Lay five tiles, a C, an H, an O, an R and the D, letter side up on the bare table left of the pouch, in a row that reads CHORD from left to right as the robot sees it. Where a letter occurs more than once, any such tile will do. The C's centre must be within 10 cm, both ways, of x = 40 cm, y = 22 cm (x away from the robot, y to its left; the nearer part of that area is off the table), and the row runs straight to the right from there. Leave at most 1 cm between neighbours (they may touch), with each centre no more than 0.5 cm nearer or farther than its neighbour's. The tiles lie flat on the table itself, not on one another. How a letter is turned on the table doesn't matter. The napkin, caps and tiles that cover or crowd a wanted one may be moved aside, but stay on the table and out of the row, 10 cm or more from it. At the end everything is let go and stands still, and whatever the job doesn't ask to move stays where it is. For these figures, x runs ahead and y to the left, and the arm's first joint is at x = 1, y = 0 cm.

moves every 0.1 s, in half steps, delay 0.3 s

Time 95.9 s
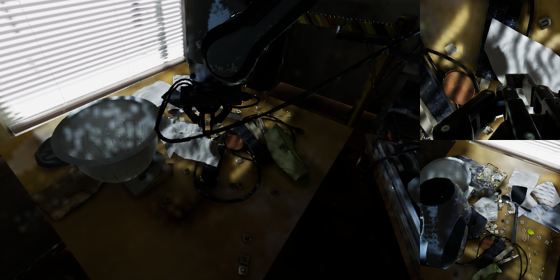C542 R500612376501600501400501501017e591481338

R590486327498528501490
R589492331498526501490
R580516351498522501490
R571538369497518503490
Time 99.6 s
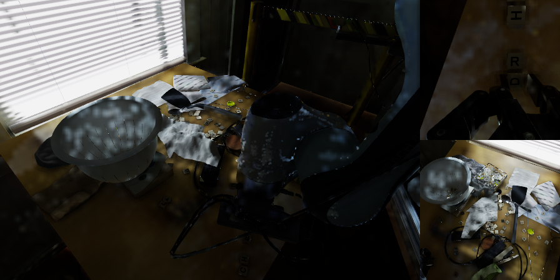C542 R523636319500600500403500525029e594480318

R502366558504478499474
R502382584504474499484
R496416618507466499493
R489444641510460500500
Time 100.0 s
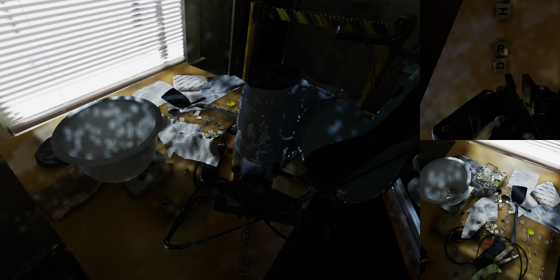C542 R520623321499600502402499519012e601475321

R479470663513452500500
R472484673514446499500
R465492677514444499500
R457498681517442499500
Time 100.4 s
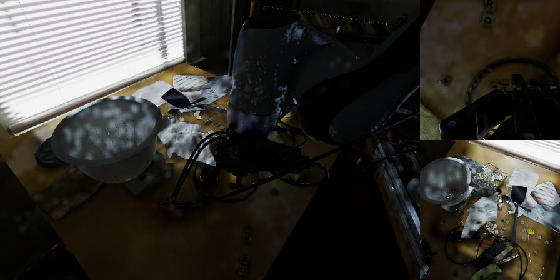C542 R516611338497600506400497503000e608470328

R452504680518444500500
R447508678517446502500
R448520667516452500500
R450532656513458500500
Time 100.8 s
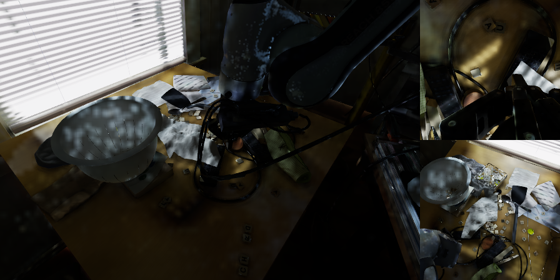C542 R512608365495599511403497476000e605472333

R452558628508468501500
R456582604504476502500
R464600569503484503500
R470612543501490502500
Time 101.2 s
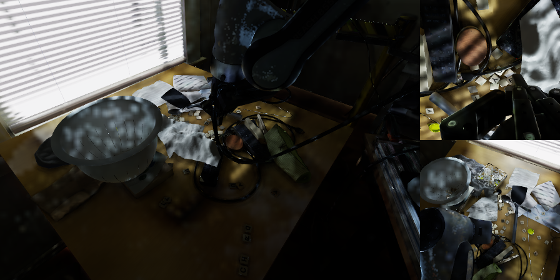C542 R506610390492598517411500455000e597477339

R477602522
R479586509
R481558505
R484536506
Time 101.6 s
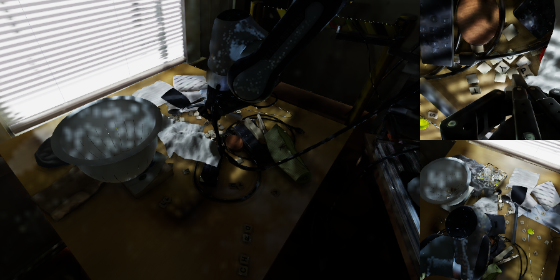C542 R503625401491598518415502448000e587487345

R487516506
R489504506
R491498505
R491498505
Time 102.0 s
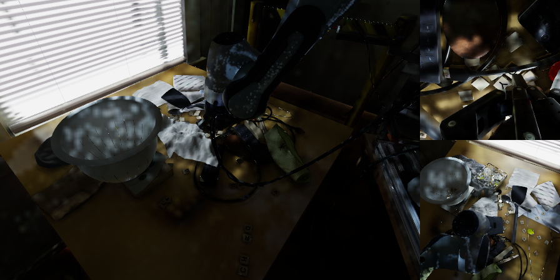C542 R502633401491598518415502447000e582492346

R494498502
hold
hold
hold
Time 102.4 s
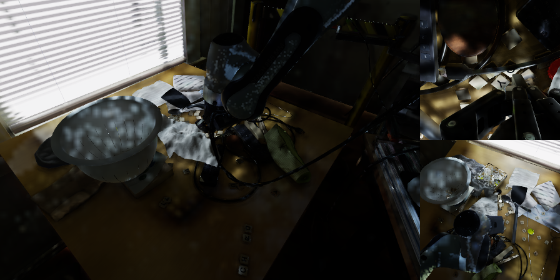C542 R501634402490598518415501447000e581493347

hold
hold
hold
hold
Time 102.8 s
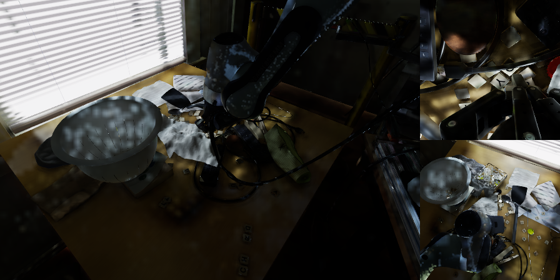C542 R501634402489598517415500447000e582493347

R504508499
R506516498
R506522498
R506526498
R504520499
R503512500
R503508500
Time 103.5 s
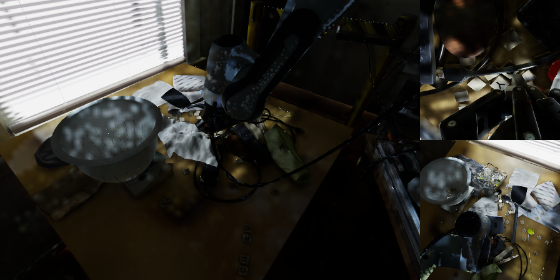C542 R501635402489598517415500447000e581494348

R503508500
R503508500
R503508500
R503508500
R503508500
R504510502
R504510505
R506510511
R507510518
R509510524
R510510525
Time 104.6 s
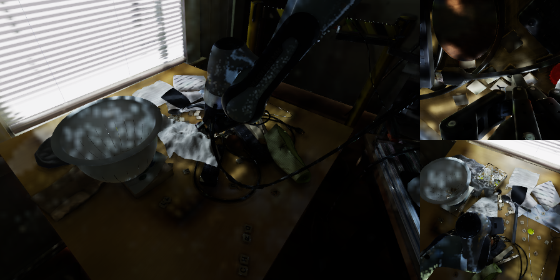C542 R501636402489598517415500447000e581494348

R510512528
R509512526
R508512525
R508512525
